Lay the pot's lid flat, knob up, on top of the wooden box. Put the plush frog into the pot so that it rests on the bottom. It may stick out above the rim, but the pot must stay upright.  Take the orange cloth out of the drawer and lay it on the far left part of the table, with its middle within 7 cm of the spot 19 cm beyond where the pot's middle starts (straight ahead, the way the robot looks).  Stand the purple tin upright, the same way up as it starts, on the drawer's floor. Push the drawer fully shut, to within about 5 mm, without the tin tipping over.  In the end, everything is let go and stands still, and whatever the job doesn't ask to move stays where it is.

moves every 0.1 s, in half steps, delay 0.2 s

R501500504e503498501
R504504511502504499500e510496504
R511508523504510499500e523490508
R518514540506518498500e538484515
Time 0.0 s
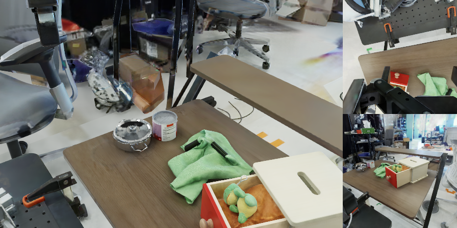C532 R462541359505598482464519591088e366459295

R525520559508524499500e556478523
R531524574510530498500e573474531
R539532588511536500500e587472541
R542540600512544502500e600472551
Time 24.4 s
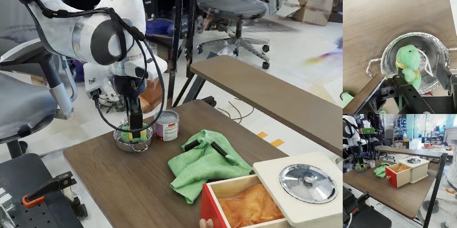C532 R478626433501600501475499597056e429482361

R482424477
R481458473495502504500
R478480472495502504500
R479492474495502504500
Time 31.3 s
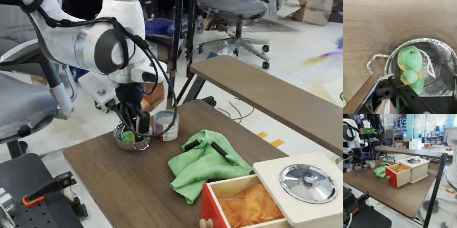C532 R476632432500600501444500583061e433485361

R502502493498500501506
R502502493498500501506
R500502496498500501506
R500502496498500501506
R500502496498500501506
R500502496498500501506
R500502496498500501506
R499502496498500501506
R499502496498500501506
R499502496498500501506
R499502496498500501495
R499502496498500501495
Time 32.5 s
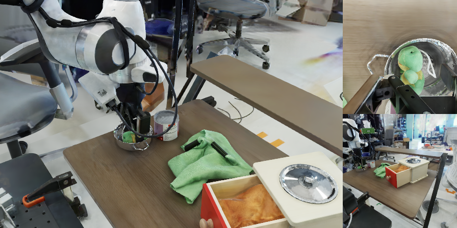C532 R477632432500600501444500583061e433485361

R499502496498500501495
hold
R501488508
R502484510
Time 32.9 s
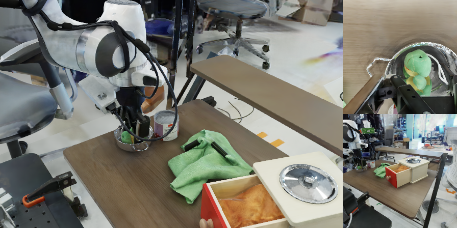C532 R476634430500600499444500583056e434486361

R502484510
R501486508
R500488506
R497492503
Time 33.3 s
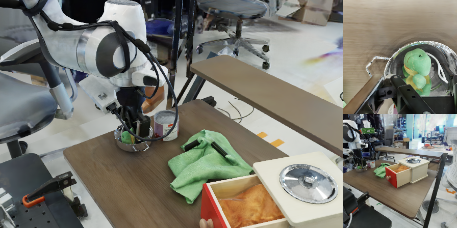C532 R477634431500600500444500583056e434486361

R496496501
hold
R497484499
R499468498
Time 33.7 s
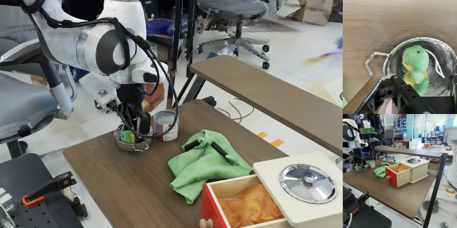C532 R477633432500600500444500583056e433485361

R499452498
R499442496
R496426495500500500518
R493412492501500502518
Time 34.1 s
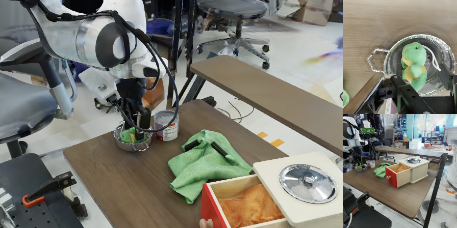C532 R477629432500600500444500583056e432483359

R492412490501500502514
R491416488
R491444488
R491472488
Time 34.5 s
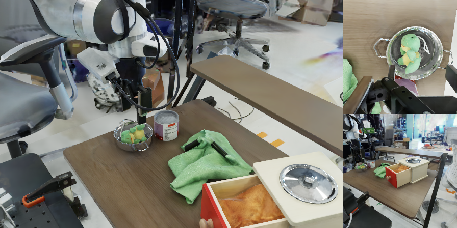C532 R478616433501600499443501582074e429477355

R491494488
R492506490
R493508492
R497504497
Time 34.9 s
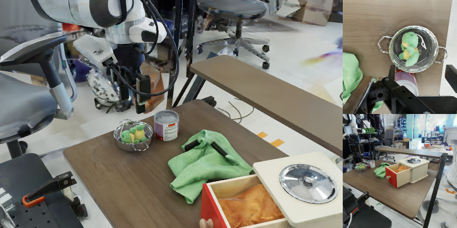C532 R477610432501600499443502582074e427474352

hold
R501498504
R501498504
R501498504
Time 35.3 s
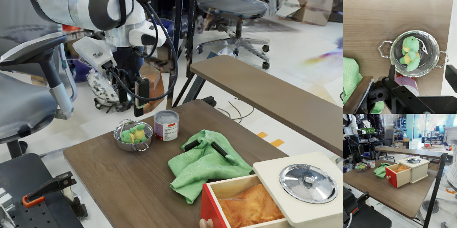C532 R477611431499600499443501582074e427474352

R501500504
hold
hold
hold
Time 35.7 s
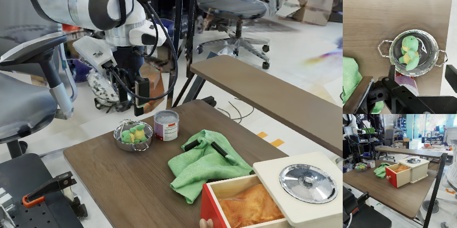C532 R477611431500600500443500582074e427474352

hold
hold
hold
R522498485500504500500e507500495
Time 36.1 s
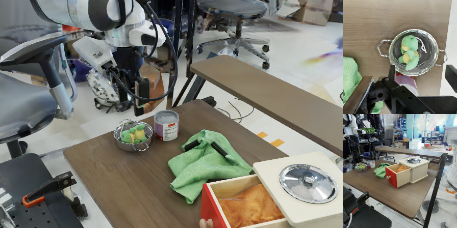C532 R477611432500600500443500582074e427474352

R577494444500510500500e523498478
R651488377500520500500e544494453
R716480300498530501500e560490424
R672484333498524501500e548492436
R673480291498528501500e547490423
